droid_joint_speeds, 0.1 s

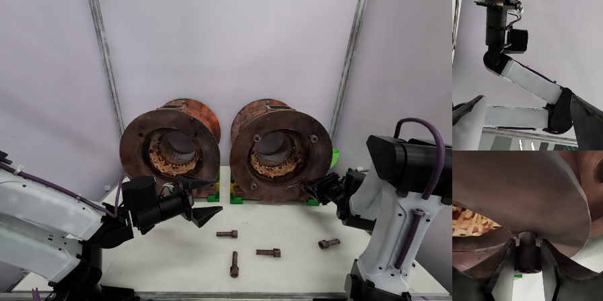R joints -15 96 24 63 -31 59, 396 -298 115, 96 26 -12, 2 -47 -88, 22. L joints -53 58 8 49 -3 -106, 181 27 197, 65 -76 -2, 21 15 97, 73. Camera -238 -42 500, 93 8 -37, 9 -100 0

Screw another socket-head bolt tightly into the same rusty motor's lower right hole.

[0.16, -0.38, 0.16, -0.90, 0.25, -1.30, 1.00, 0.00, 0.00, 0.00, 0.00, 0.00, 0.00, 0.16]
